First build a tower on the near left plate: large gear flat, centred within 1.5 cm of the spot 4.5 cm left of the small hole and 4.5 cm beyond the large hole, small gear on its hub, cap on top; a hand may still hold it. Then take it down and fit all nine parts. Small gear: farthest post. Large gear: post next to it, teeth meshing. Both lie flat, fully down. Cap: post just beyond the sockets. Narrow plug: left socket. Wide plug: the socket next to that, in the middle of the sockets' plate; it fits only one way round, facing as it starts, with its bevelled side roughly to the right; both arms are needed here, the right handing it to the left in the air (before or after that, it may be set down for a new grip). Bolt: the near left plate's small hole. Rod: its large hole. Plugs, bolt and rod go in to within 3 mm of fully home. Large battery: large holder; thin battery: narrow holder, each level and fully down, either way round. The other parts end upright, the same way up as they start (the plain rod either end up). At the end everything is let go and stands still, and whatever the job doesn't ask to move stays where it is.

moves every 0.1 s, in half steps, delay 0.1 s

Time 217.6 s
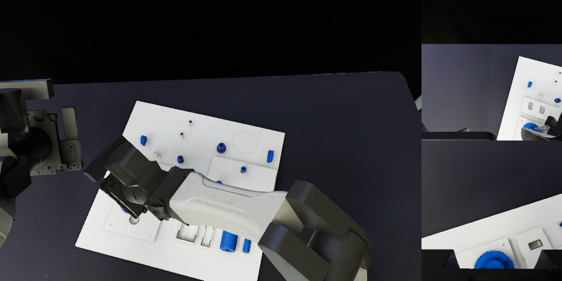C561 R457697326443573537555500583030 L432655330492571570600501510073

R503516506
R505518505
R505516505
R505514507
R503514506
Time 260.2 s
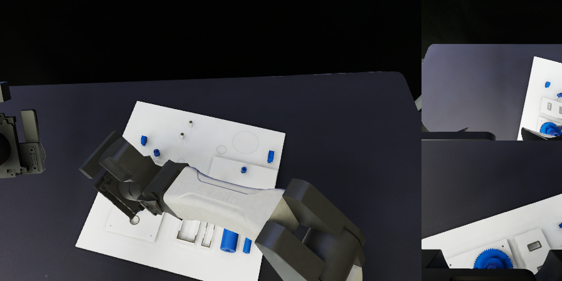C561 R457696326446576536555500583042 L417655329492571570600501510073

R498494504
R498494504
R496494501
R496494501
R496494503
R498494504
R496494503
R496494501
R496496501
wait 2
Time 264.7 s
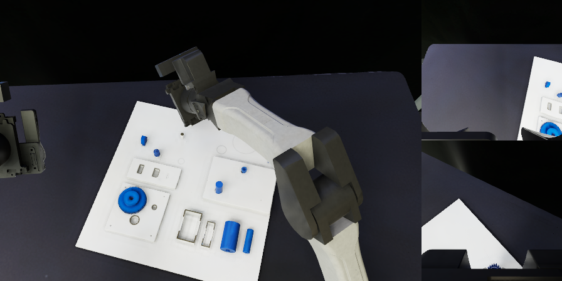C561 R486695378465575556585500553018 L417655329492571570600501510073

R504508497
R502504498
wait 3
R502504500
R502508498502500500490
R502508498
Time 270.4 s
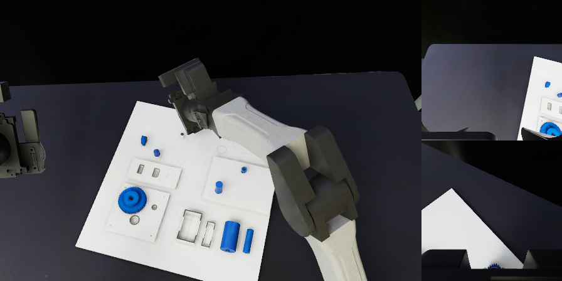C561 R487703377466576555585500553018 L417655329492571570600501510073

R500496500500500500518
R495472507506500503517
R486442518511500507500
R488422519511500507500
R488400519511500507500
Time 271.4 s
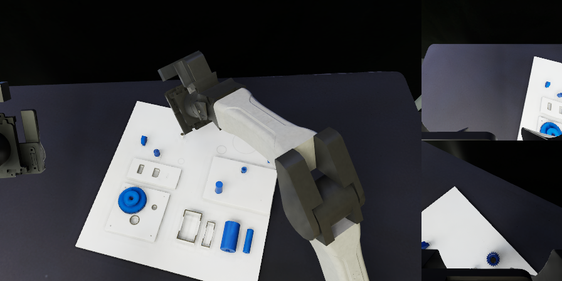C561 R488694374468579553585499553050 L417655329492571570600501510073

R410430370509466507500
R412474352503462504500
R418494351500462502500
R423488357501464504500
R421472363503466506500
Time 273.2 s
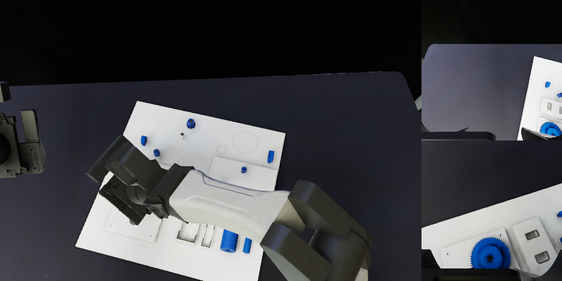C561 R461698325449578536556499583052 L417655329492571570600501510073

R490474501503500506500
R492482501
R494490501
R496496501
R496496503
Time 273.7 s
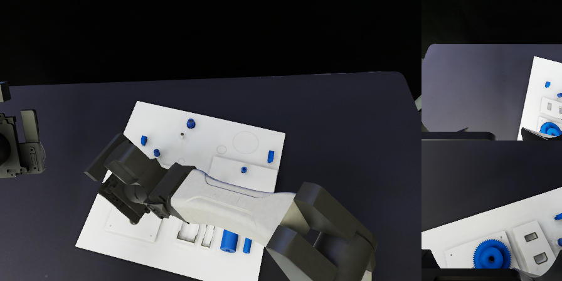C561 R460695325447577536556499583052 L417655329492571570600501510073

R496496501
R498496502
R498496502
R498496502
R498496502
R498498502
R498496502
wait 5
R489508507500500502500
R478516511501500504500
R478526513503500504500
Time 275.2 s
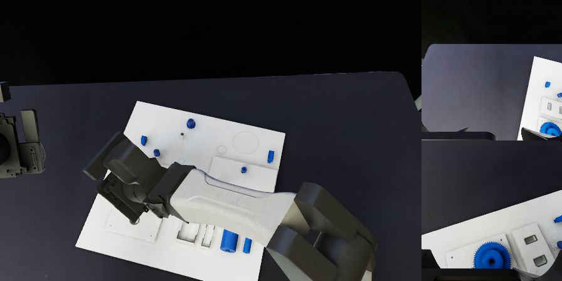C561 R458693326445575538556499583052 L417655329492571570600501510073

R489546509500500502500
R502558500495500495500
R513566494491500489500
R517570490490500487500
R517566490490500487500
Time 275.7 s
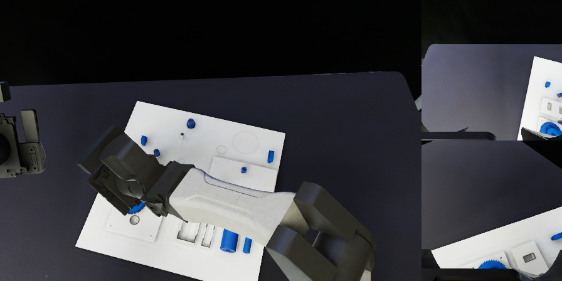C561 R454690329440568541556499583052 L417655329492571570600501510073

R517566490490500487500
R517566490490500487500
R517556492491500489500
R515536494495500493500
R513520496
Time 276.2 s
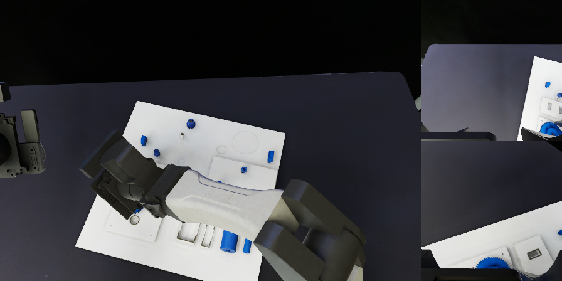C561 R455696328442572539556500583052 L417655329492571570600501510073

R508512497
R504506499
hold
hold
hold
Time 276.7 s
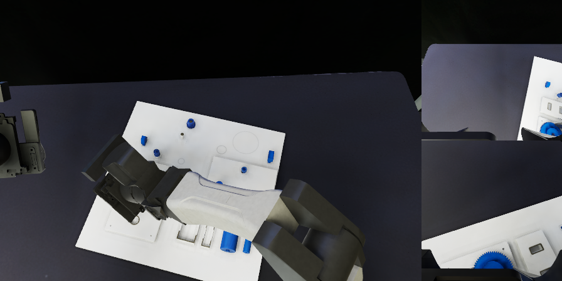C561 R456698327443573538555500583052 L417655329492571570600501510073

hold
R500500500500500500460
R500500500500500500460
R500498500500500500463
R500498500500500500471
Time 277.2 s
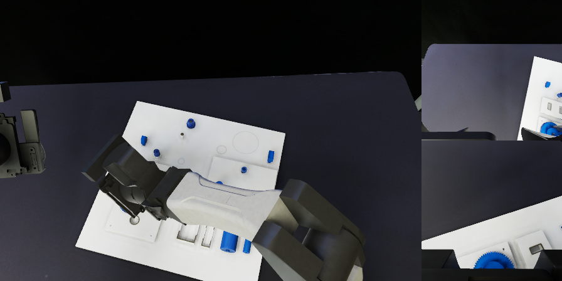C561 R456698327443573538555500583030 L417655329492571570600501510073

R500498500500500500471
R500498500500500500471
R491476505503500504490
R482452512507500509490
R484430512507500509490
R484408512507500509490
R494380530509506511490
R498354548510510515490
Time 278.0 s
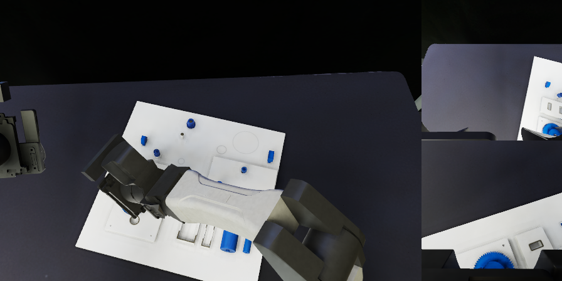C561 R457697326446576536555500583030 L417655329492571570600501510073

R523358592512522518490
R550378633514532518490
R579416659512540514490
R593444661509544507490
R584464650507540505490
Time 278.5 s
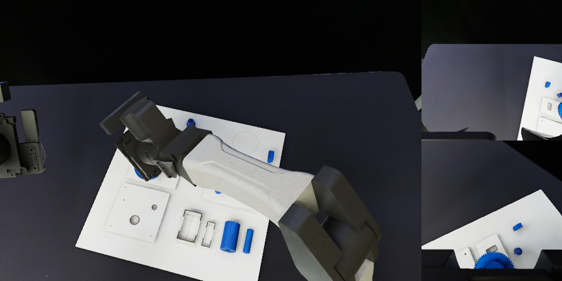C561 R467685345451574546569500573030 L417655329492571570600501510073

R575486641506538503490
R555522604502530500490
R541544576502522498490
R518540547504514501490
R506530529506508501490
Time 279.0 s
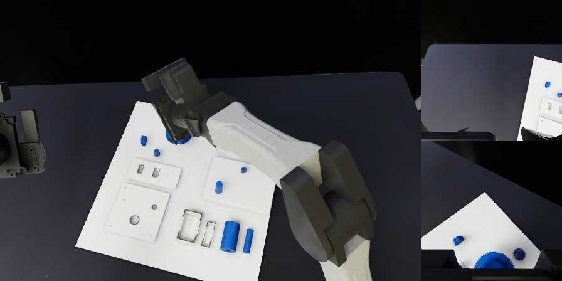C561 R481690366461574554582501558030 L417655329492571570600501510073

R508514517504506501490
R513510510502506498490
R513508508501506496490
R513506510501506496490
R513504510501506496490
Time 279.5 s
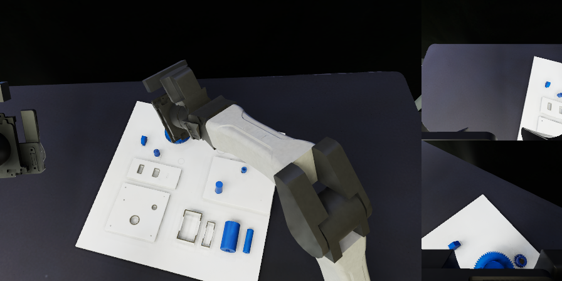C561 R480693368460573556582502557030 L417655329492571570600501510073

R513502510502506496490
R511500509
R509498509
R505498507
R501498504
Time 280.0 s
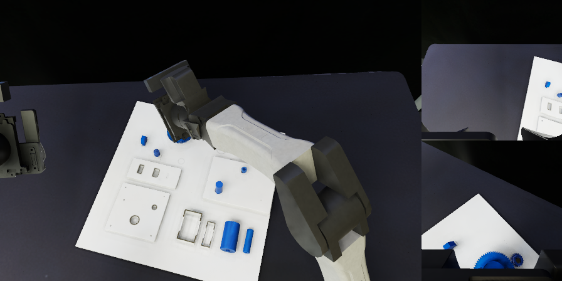C561 R481693369462573557583500555030 L417655329492571570600501510073

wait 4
R498496500
R498496500
R498496500
R498496500
R498496500
R500502500
R502508500502498502490
R502508500
R504512497
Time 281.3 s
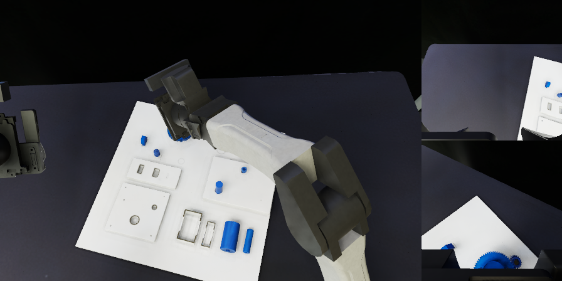C561 R481693370462572559584500555030 L417655329492571570600501510073

R507514493
R507514493
R507514493
R507514493
R507510493
R502504496
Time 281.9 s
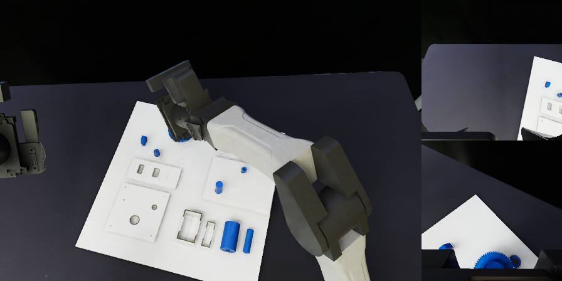C561 R482694370463572558584499554030 L417655329492571570600501510073

hold
R498496500
R498496500
hold
hold
hold
R498496500
R498496500
R498496500
R498496500
hold
hold
hold
hold
hold
R498496500
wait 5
R498498500500498502490
hold
hold
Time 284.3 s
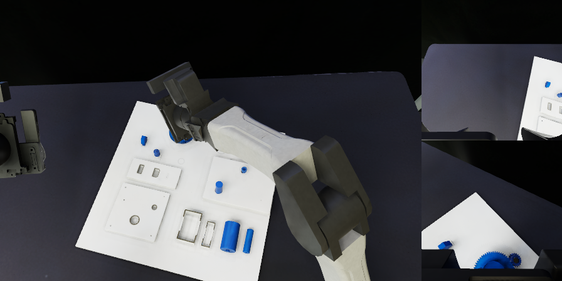C561 R482695369462572558583500555030 L417655329492571570600501510073

hold
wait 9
R502498502
R504498502
hold
hold
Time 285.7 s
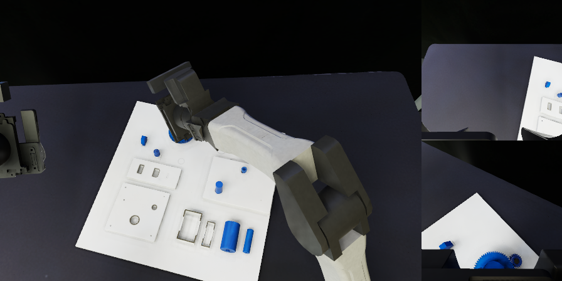C561 R482695369461572557583500556030 L417655329492571570600501510073

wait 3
R496498498
R493498495
R495498495
R495498495
R494498497
R495498495
R495498495
R494498497
R496498498
hold
hold
R496498498
R496498498
R496498498
R494498497
R496498498
R496498498
R496498499
R498498500
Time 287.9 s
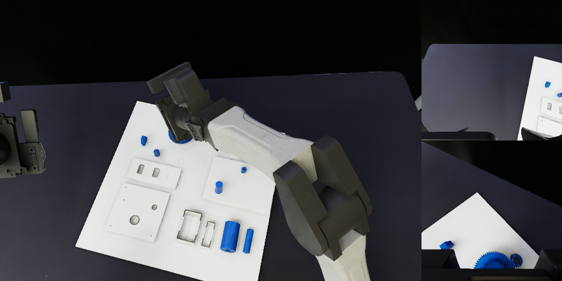C561 R482695369461572557583501556030 L417655329492571570600501510073

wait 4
R502508500
R502518498496500498490
R502518498
R502516498
R502514500
R502514502
R502514502
R500514502
R500514502
R500514502
R500514502
R500514502
R500512502
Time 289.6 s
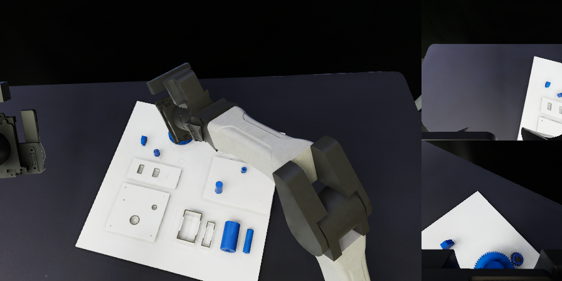C561 R482695368462573557583501556030 L417655329492571570600501510073

R500510502
R500508502
R502506500
R502504500
R502504500
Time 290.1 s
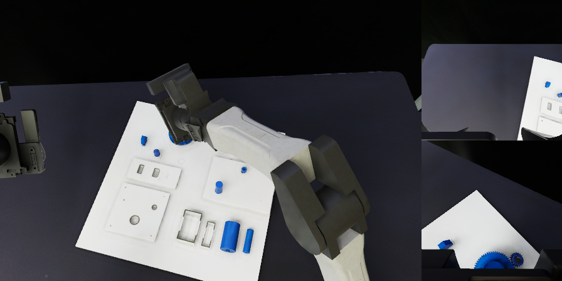C561 R482696369462573557583500555030 L417655329492571570600501510073

R502504500
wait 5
R498496498
R498496498
R498496498
R500500500
R500504500
R502508500502500502490
R500512498
R501512496
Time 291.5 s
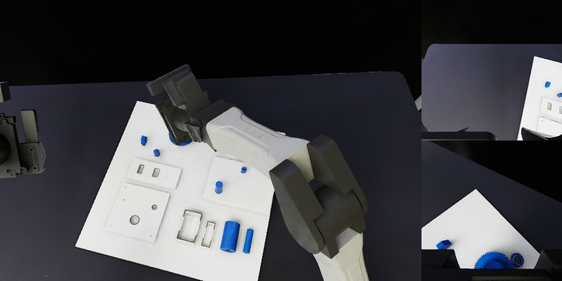C561 R482697369462573557583500555030 L417655329492571570600501510073

R501510496
R502510496
R502510496
R501510496
R501506496
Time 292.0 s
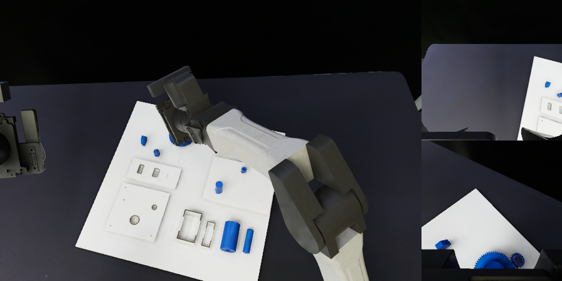C561 R482698369462573557583500555030 L417655329492571570600501510073

R501504496
R502502496
hold
hold
hold
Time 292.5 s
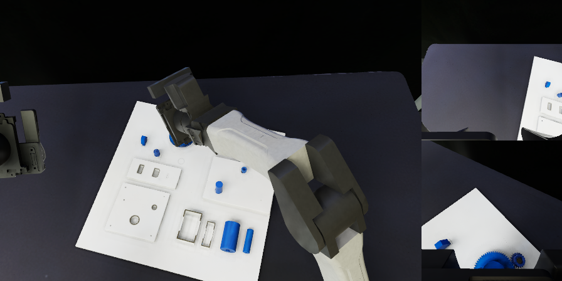C561 R482699369462573557583500555030 L417655329492571570600501510073

hold
R500504498
R500510500
R502510500
R502508498
R500508498
R500506498
R500506498
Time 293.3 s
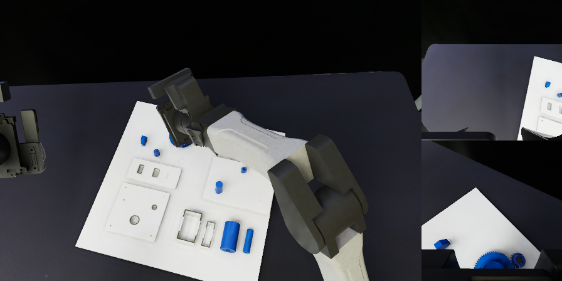C561 R482699369462573557583500555030 L417655329492571570600501510073

R500506498
R500506500
R500506500
R500506500
R500506500
R500506500
R500504500
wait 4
R500498500500500500518
R500496500500500500518
R495472509505500505517
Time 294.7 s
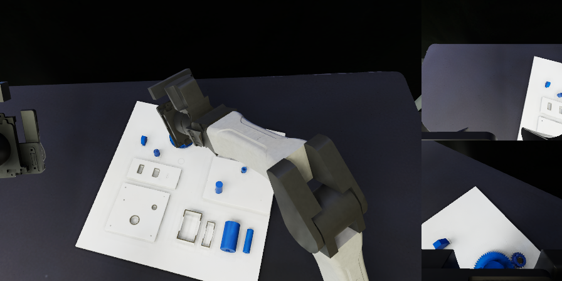C561 R482700369462573557583501556039 L417655329492571570600501510073

R490446519511500507500
R490424519513502508500
R492402519513502506500
R510376513517510508500
R529352510523520511500
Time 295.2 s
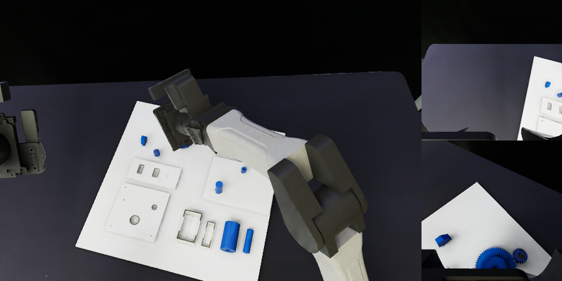C561 R482699367462575554583501556047 L417655329492571570600501510073

R578368490531540510500
R627408470535560508500
R667460455532576504500
R688494449528584502500
R696498452528590502500
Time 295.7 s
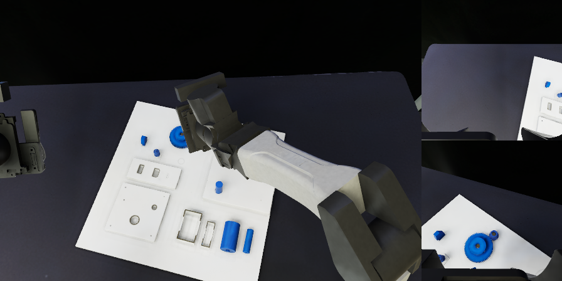C561 R498687359473564572594500535047 L417655329492571570600501510073

R695486454532590502500
R668486467534580504500
R642494474532570504500
R597506486522550501487
R563512494516534500487
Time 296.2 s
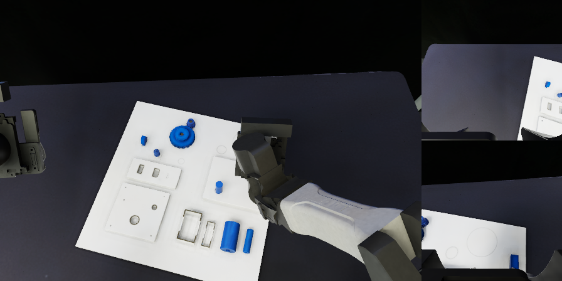C561 R528694349508554584600499491042 L417655329492571570600501510073

R536494505514520500500
R530494504508514499500
R526494501504512497500
R524490503506512497500
R522490503506510497500
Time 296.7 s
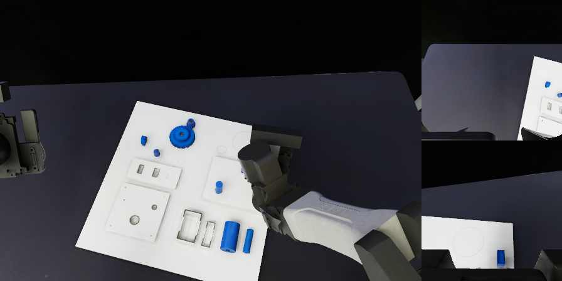C561 R532695349514550585599501483035 L417655329492571570600501510073

R520490503506510497500
R518490502504508499500
R512490503504506499500
R508492503
R502492500
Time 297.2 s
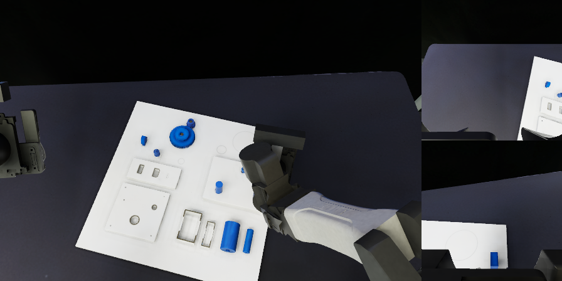C561 R534695349518549585598499479035 L417655329492571570600501510073

R500494500
R498494502
R498492502
R498492502
R498494502
R498496502
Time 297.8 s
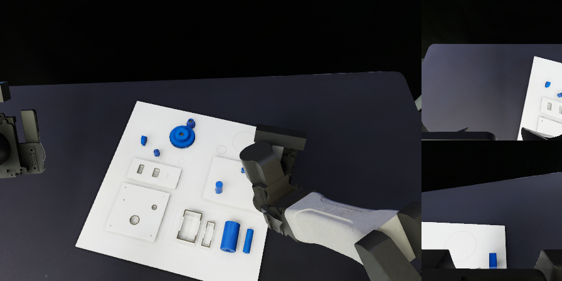C561 R535695349519548586598499479035 L417655329492571570600501510073

hold
hold
R501510510
R505520521504498502500
R506532519
R505554505493492495500
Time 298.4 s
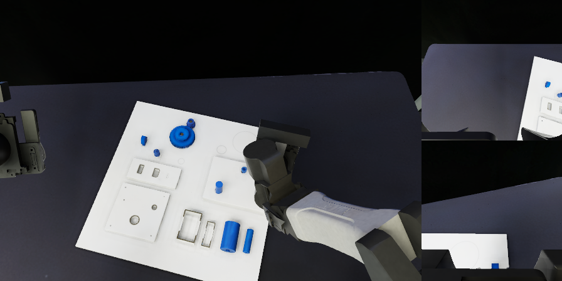C561 R535692353519543589597505477035 L417655329492571570600501510073

R501554494489492493500
R499542492489492493500
R497530494491494495500
R497528494493494495500
R499526494492496497500
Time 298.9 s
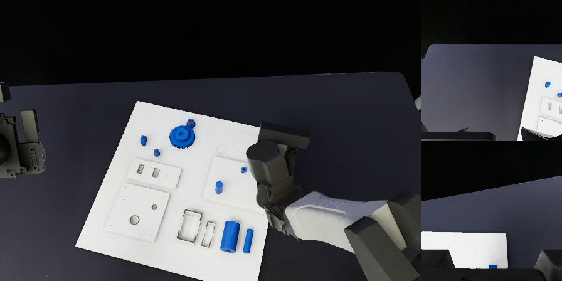C561 R536695353518543589598504478035 L417655329492571570600501510073

R499528494490496497500
R499524494492496497500
R499516496494496497500
R500508498
hold
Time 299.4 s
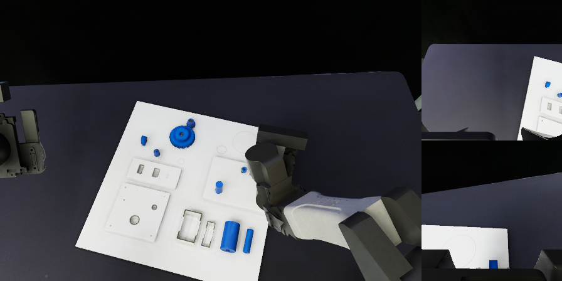C561 R535698353516546587598502480035 L417655329492571570600501510073

hold
hold
hold
R500500500500502500465
R500500500500502500465
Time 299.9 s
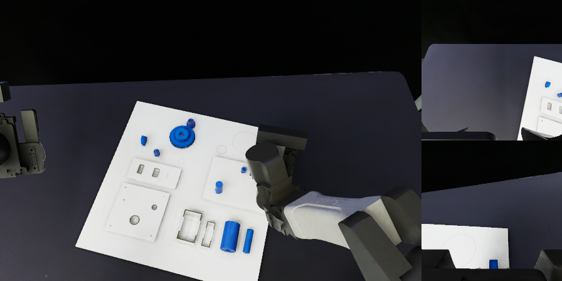C561 R535699353516546587598502481027 L417655329492571570600501510073

R500500500500502500481
R500498500500502500491
R500498500502502500491
R500498500502502500491
hold
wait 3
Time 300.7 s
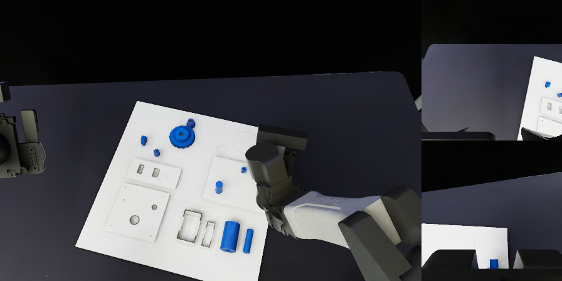C561 R536699353517546587598501480009 L417655329492571570600501510073

hold
hold
hold
hold
R495480511506498503491 L508506499502510500460
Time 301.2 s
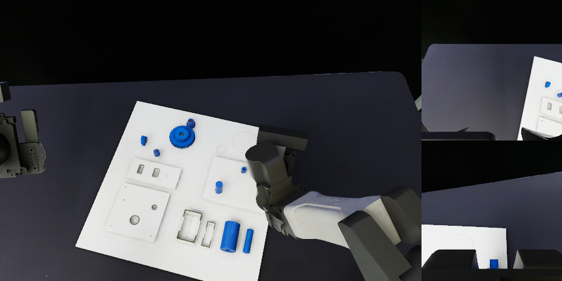C561 R536699353518546587598501480009 L417655329492571570600501510073

R489462521509498505491 L517514496504520499460
R488440519509498505491 L539530493507546495472
R486420516509498505491 L560544485509566493494
R476386517511490507491 L576546485515584492508
R463360520515484508491 L588544487519596490500
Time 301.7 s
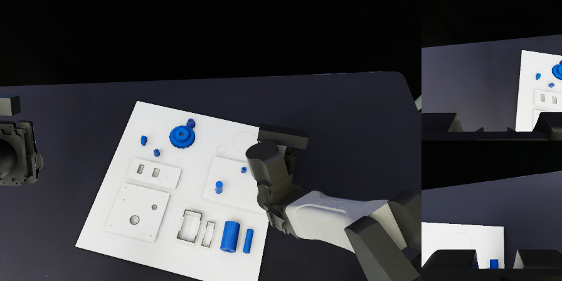C561 R537696351518548586598499480009 L421661328508570571600499491031

R426368509517458508491 L593542486524602489500
R396388495515434508491 L594542488526604487500
R366432473510408503491 L593552486524604487500
R350462459506394499491 L591558485524604485500
R341482448504386497491 L586552487528602485500
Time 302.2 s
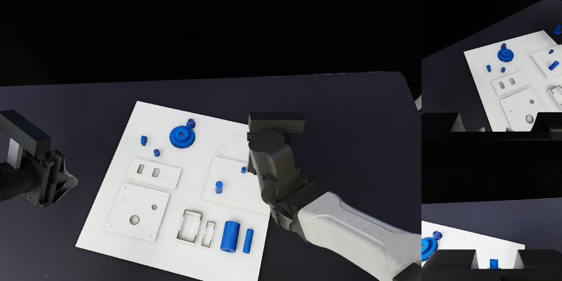C561 R524680351492543590600503507009 L437671324554562557577492436030

R343500434503382492491 L581542496536600486500
R344506428503380492491 L565530514544586489500
R344512426503380492491 L551526529551572492500
R342504428505378495491 L530524530545548498500
R337482435510378501491 L517522526534528498500
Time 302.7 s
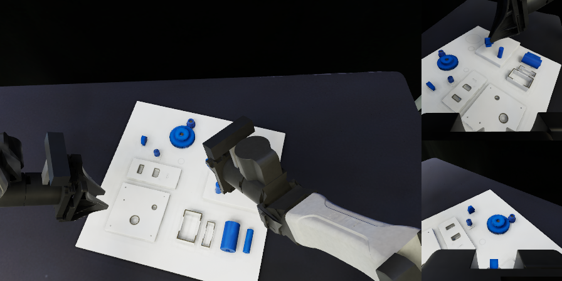C561 R497685340440548564574502568009 L450684319582552523532491406030

R337472435511378505491 L509508521522514499500
R341472432511378507491 L508502513514508498500
R361472434511390509491 L509500507508506497500
R378468442513402512491 L509500505504504497500
R407464458514424514491 L509500505502504496500
